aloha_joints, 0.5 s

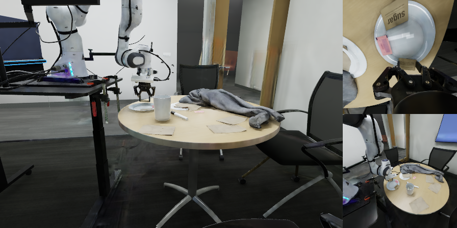R joints -5 47 4 -138 -48 184 -42, 389 88 34, -4 10 -99, -100 6 4, 60. Camera 618 -1175 332, -4 95 -29, 100 4 0
[-0.091, 0.816, 0.067, -2.403, -0.837, 3.211, -0.739, 0.68]

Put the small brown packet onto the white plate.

[-0.055, 0.837, 0.018, -2.384, -0.850, 3.263, -0.749, 0.23]
